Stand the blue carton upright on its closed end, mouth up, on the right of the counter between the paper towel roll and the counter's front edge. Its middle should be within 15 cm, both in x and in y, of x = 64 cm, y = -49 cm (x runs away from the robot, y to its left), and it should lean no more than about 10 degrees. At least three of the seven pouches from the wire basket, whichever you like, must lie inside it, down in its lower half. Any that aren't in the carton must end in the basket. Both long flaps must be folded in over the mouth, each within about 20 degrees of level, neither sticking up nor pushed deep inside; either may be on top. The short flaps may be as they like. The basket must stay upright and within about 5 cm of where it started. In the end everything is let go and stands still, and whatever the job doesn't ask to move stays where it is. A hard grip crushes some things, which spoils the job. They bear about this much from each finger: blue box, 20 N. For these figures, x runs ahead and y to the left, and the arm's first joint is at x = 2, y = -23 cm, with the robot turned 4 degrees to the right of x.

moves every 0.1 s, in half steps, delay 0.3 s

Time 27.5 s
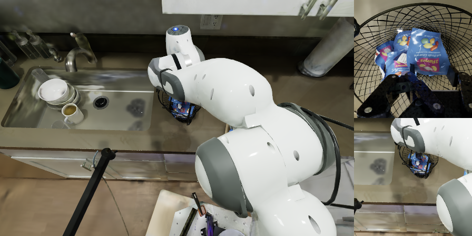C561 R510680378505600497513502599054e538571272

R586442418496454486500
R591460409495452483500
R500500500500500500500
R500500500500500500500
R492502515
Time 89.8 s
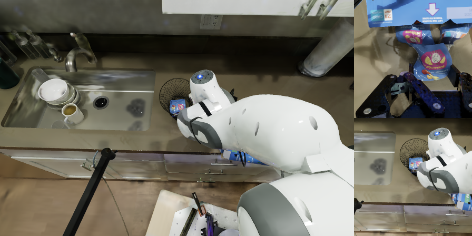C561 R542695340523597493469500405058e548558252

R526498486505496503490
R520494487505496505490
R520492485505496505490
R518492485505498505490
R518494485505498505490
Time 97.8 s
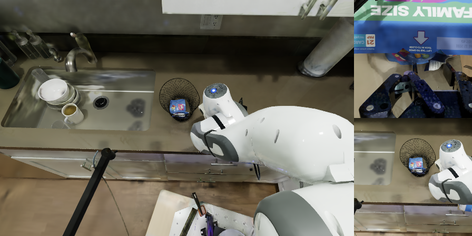C561 R552699331523597493476499403048e552557248

R489466459532524475528
R494470448536526472519
R497470446538528472509
R502470447540528471500
R504468449542528469500
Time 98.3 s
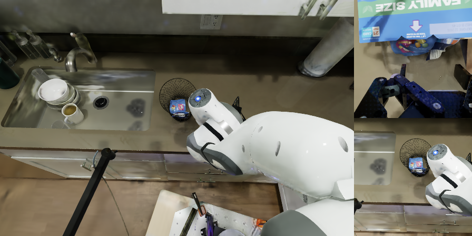C561 R548695331536593507469519407088e552556243

R507468452542528469500
R509468454544528469500
R513468455543526467500
R517468457545526467500
R523472456545522465500
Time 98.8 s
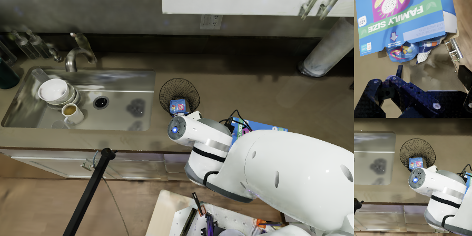C561 R546693325552583521463544418088e553554237

R530476457547520464500
R539482455547518462500
R546488456547516462500
R552494455546512460500
R558496454546510460500
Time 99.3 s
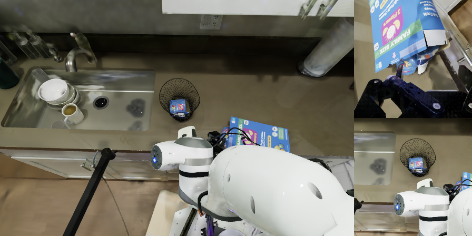C561 R549689317570564532464570438088e549555236

R558498456542508461500
R553498461539504465500
R544498469534502470500
R527496481525502478500
R522494484521500480500
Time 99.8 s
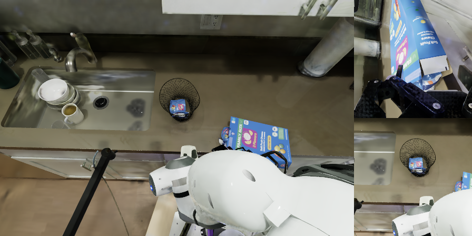C561 R559690308585535539479591463088e540557244

R519490489520500483500
R517488489518500483500
R515490490518500485500
R513490492516500485500
R511490492516500485500
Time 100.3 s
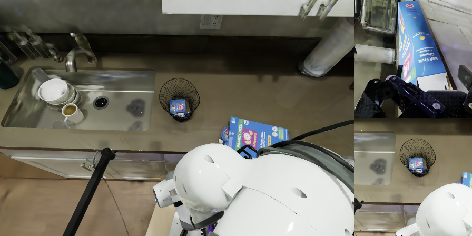C561 R564691304588522541488596474088e533562251

R511490492516500485500
R505490495512500488500
R502490498509500491500
R498490500507500493500
R496488503507500495500
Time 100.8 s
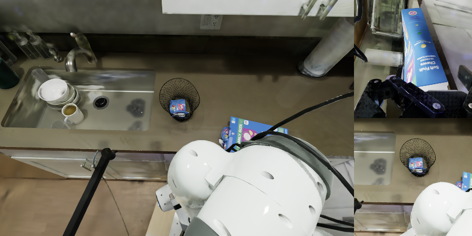C561 R567691302590514542494598481088e529564255

R496486501505500495500
R496486501505500495500
R498490498
R500494498
R501498496
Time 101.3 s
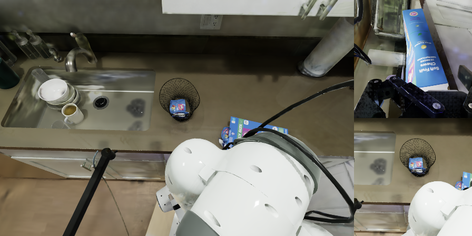C561 R567691302590511542496598482088e527566256

R501500496
R501500496
R503500495
hold
hold
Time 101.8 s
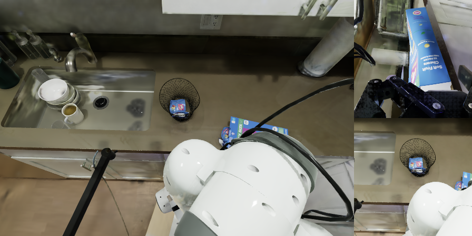C561 R567689302590509543497599484088e527566257

hold
hold
hold
hold
hold
